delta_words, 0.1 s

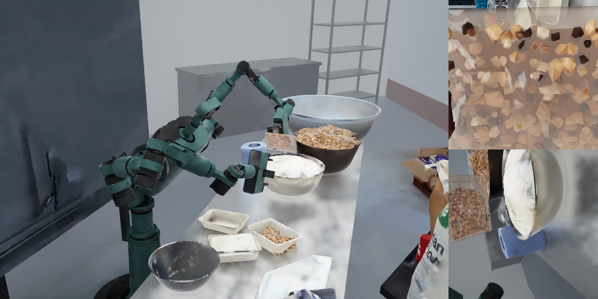R 166 628 1471, 47 35 81, -18 94 -30, 86. L 225 602 1757, -35 41 -85, 15 91 38, 60. Base. Camera 876, 0 34 94, 100 0 0

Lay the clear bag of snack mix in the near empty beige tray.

R left 3 up 11 away 12 tipaway 6 ccw 3 tipright 3 L left 19 up 5 near 52 tipnear 7 tipleft 3 close 41 B500500500
